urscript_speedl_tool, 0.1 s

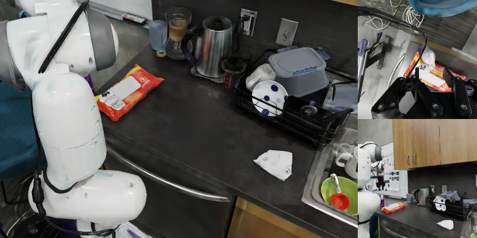R -368 632 921, 0 100 0, 21 0 98, 55. Camera 1014, 0 74 68, 100 0 0

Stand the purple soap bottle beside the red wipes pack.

speedl(in_tool([-0.004, -0.001, -0.002, 0.00, 0.00, 0.00]), a=5)
rq_move(98)
